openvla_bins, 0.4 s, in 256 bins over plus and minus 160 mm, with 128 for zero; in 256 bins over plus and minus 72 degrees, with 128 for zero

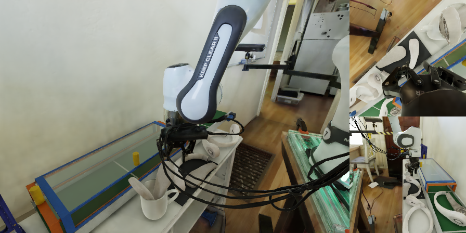R 4 164 636, -2 90 43, -98 6 -17, 54. Camera 514, 0 -91 -42

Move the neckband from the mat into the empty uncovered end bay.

128 129 128 128 128 128 157
